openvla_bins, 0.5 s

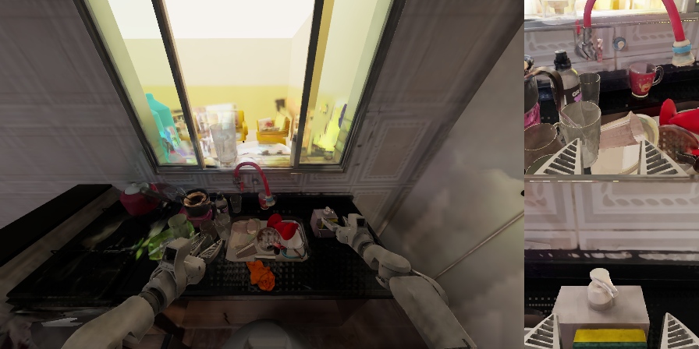R 364 228 747, -2 -13 99, 100 -2 1, 95. L -187 251 553, 21 -9 97, 97 13 -20, 52. Base. Camera 743, 0 -84 -55

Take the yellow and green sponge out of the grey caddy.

128 132 125 120 126 126 205 128 128 128 128 128 128 111 128 128 128
